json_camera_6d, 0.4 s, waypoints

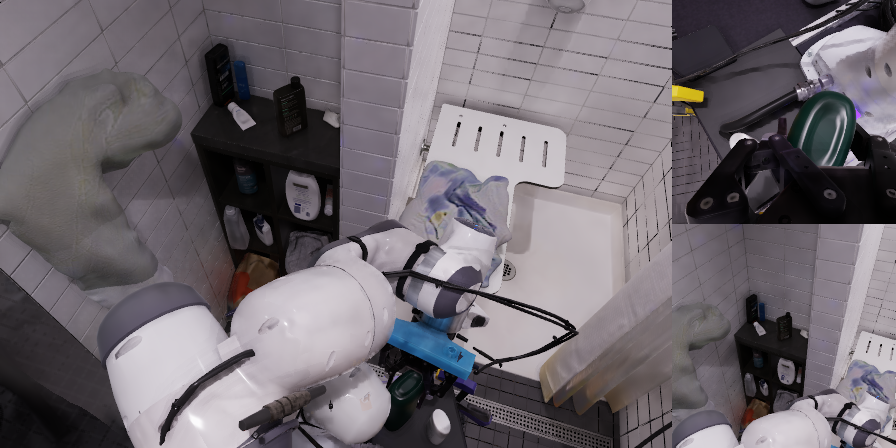R 124 308 871, -26 89 37, -88 -38 28, 55. Camera 1054, 0 -60 -80
{"arm": {"position": [0.124, 0.308, 0.871], "rotation": [-0.392, 0.255, -0.884, -0.881, -0.380, 0.281], "gripper": 0.055}}

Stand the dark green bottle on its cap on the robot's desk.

{"arm": {"position": [0.125, 0.309, 0.875], "rotation": [-0.392, 0.255, -0.884, -0.881, -0.380, 0.281], "gripper": 0.084}}
